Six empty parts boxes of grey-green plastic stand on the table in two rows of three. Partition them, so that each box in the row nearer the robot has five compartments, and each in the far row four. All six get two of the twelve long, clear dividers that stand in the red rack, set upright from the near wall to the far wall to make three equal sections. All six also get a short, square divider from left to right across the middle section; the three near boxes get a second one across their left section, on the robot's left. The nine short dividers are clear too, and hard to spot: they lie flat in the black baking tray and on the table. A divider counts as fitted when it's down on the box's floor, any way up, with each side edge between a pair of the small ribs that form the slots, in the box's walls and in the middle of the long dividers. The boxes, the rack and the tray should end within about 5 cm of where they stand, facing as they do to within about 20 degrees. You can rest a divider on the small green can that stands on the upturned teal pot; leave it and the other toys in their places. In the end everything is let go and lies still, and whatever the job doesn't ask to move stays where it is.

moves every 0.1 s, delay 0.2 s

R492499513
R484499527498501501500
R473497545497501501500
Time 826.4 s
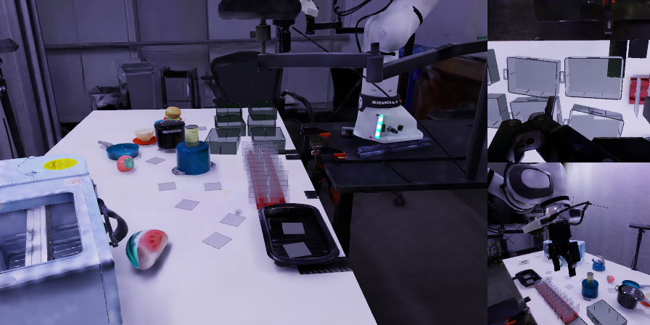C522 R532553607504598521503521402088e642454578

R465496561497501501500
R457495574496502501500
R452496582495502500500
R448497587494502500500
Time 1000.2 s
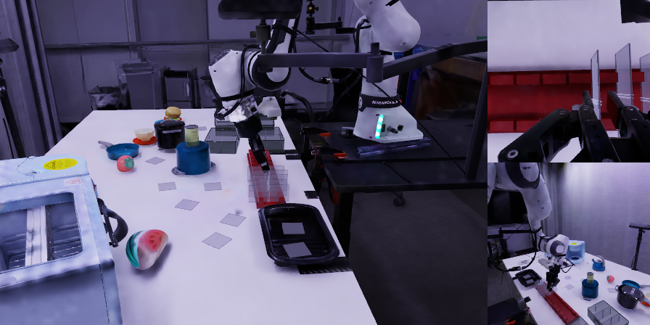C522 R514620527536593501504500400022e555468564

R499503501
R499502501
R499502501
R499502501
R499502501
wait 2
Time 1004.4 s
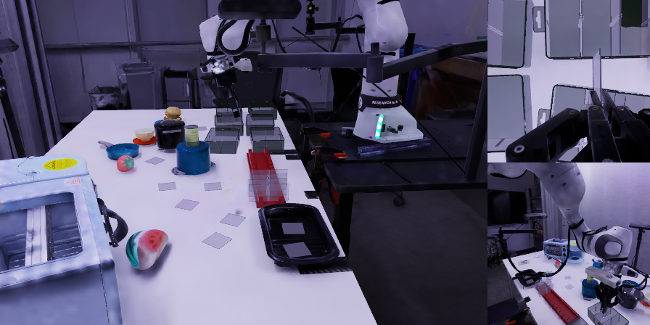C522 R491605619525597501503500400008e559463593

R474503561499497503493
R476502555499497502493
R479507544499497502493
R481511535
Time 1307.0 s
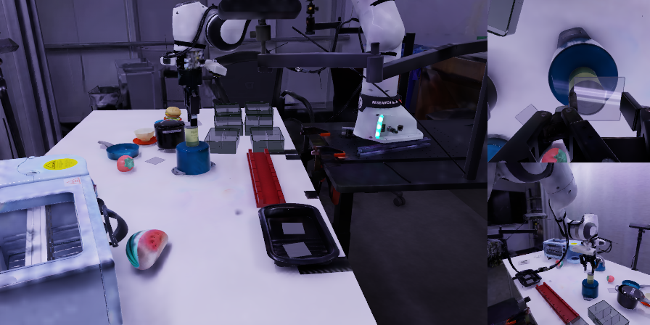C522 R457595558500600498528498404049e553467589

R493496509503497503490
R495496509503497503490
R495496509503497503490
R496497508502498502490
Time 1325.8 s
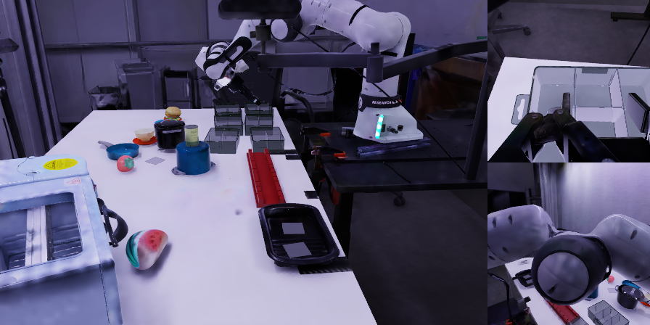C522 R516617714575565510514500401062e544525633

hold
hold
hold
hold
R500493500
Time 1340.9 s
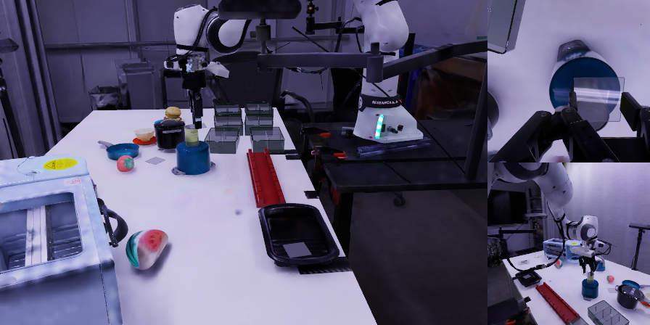C522 R461597559503600499523498403050e554466583

R481495503501499505490
R481495503501499505490
R484496503502499505490
R489497503502499503490
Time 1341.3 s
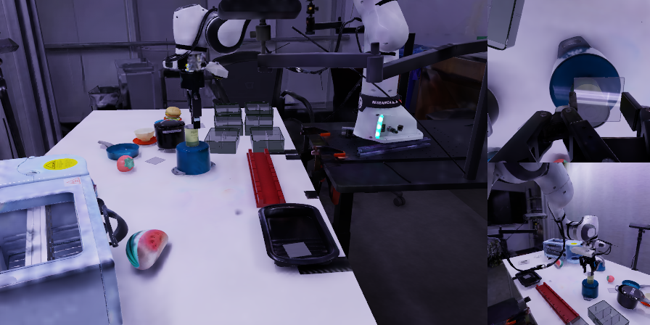C522 R459596559501600499523498403049e554466583

R494498501
R498499500
hold
hold
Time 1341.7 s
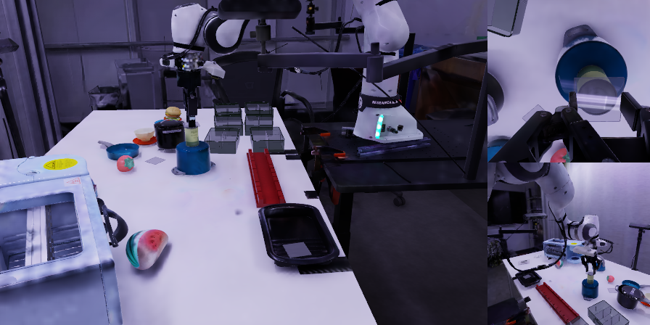C522 R456595560498600500525500403049e553466583

R501502501
R502503501
R502503500500501500521
R501502500500501500521
R501501499500501500521
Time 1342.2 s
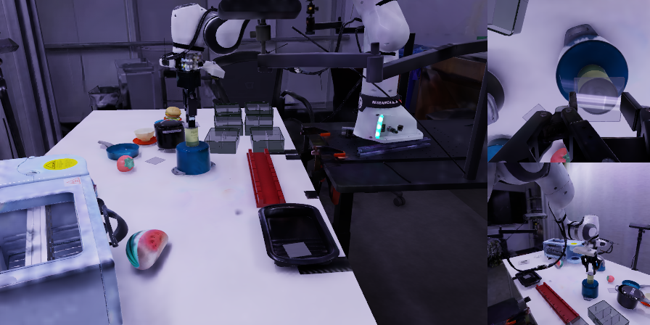C522 R455596560498600500525501403049e553467583

R501501500500501500513
R501500500500501500505
hold
hold
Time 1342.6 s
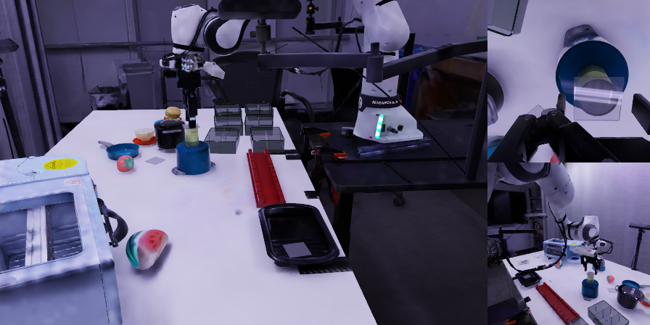C522 R456596560498600500525501403071e553467583

hold
hold
hold
hold
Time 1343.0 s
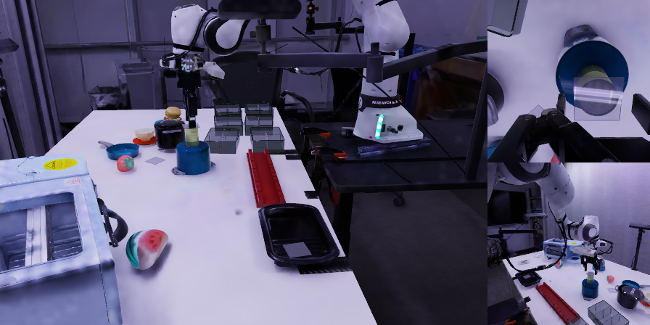C522 R456596560498600500524501403071e553467583

hold
R503501500498500508500
R505502501496500515500
R511502503495500521500
R518499507494500523500
R522495509494500523500
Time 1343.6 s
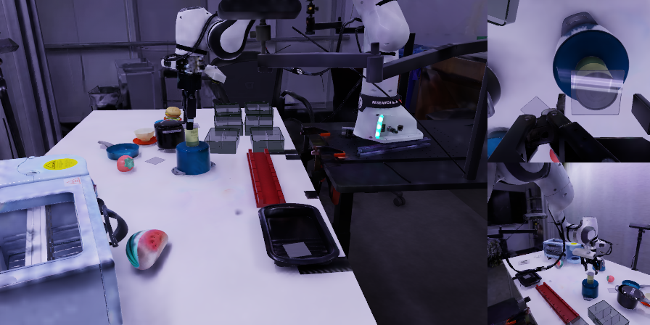C522 R453598558488599497524500403071e554466583

R523492510495501523500
R523492510495501523500
R522492508495501524500
R520493505494501524500
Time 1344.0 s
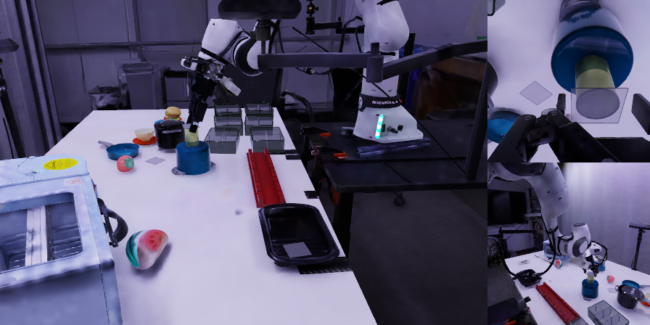C522 R455600559463593490524500403071e556464583

R518494504494500523500
R513497503496501516500
R507500506499501508500
R501500507501501503500
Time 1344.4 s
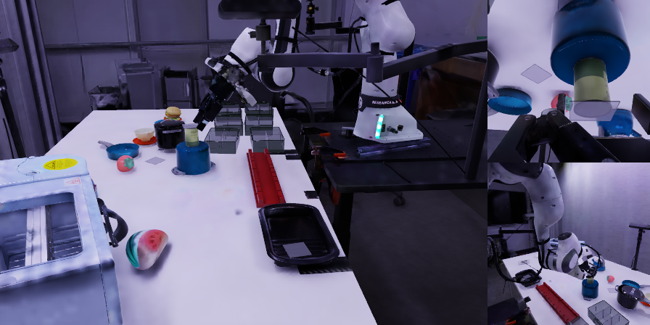C522 R461598560442580484525499403071e555465579

R498497507
R497497507
R498497507
R498498506
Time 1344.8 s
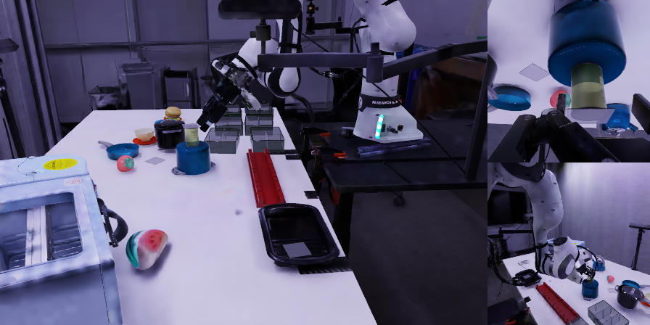C522 R462599560438577483525498403071e554466578

R499498503
R500498502
hold
hold
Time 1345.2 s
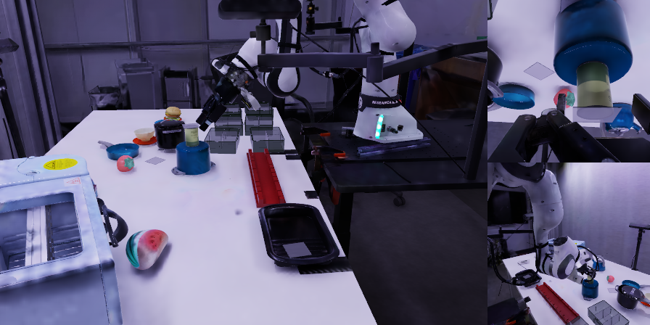C522 R462598561438577484524500403071e554466578

hold
hold
hold
hold
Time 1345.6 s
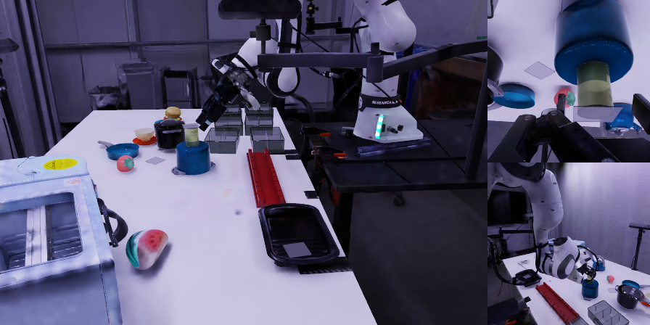C522 R461598561438577485524500403071e554466578

hold
hold
R502501500
R502501500500500500465
R501501500500500500465
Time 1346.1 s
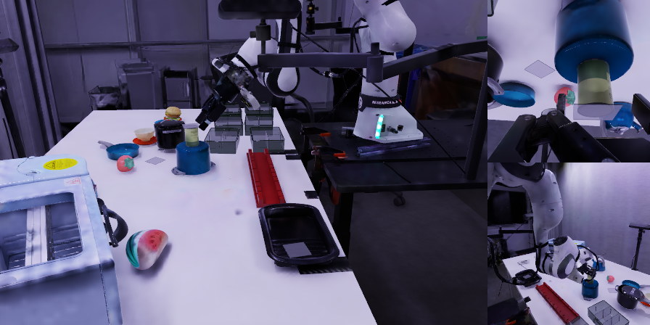C522 R461598561437576485524500403071e554466578

R501500500500500500468
R500500500500500500477
R500500500500500500486
R500500500500500500486
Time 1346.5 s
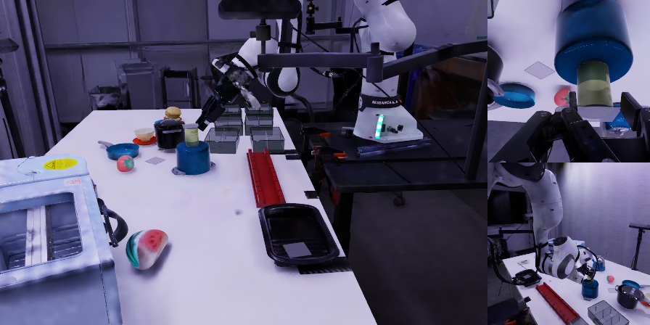C522 R462598561438577485524500403049e554466578

R500500500500500500486
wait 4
R500493500
R500486500500502500490
R503479508501505497490
R508476516501509494490
R515481532501512490490
R522488545501515488490
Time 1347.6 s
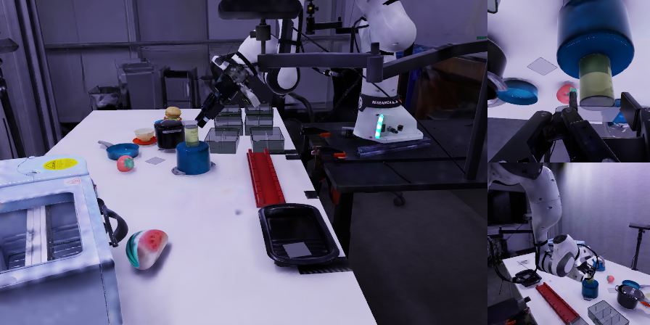C522 R461595563437577487522501402049e557464578

R529496560501517484490
R533502570500518481490
R532504570499517479490
R525501557499513483490
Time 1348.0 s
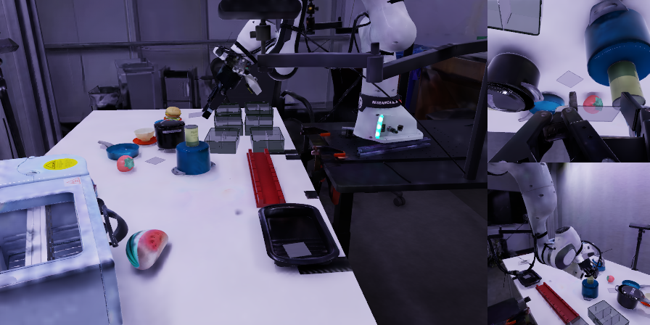C522 R467592576446584497508501400049e566458581

R526501562499512481490
R527503568498511477490
R528504577497510473490
R527503583496507471490
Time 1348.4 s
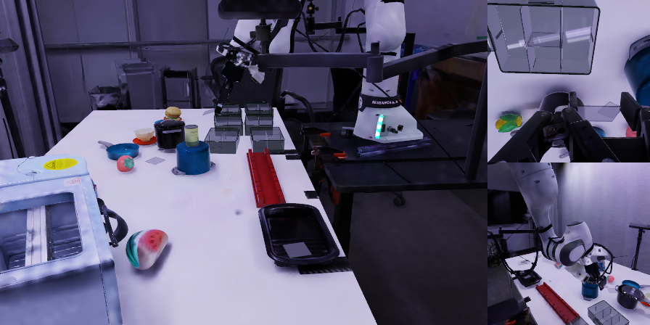C522 R477594596465594503493500400049e574454589

R525503583495504470490
R523505582494500470490
R521509583494498469490
R520514587494495469490
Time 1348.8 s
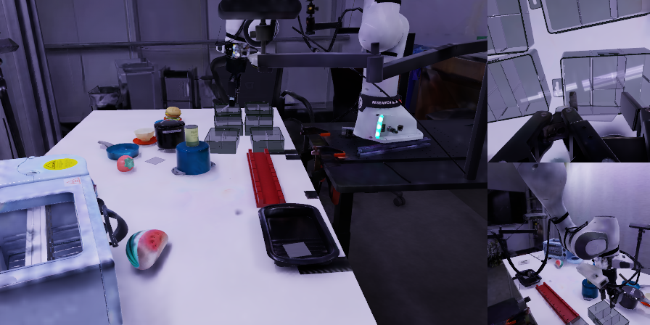C522 R489594621495600503486502401049e576454596

R520518592496493468490
R520521596497491468490e445554550
R520522597498490468490e443562549
R519522597499489469490
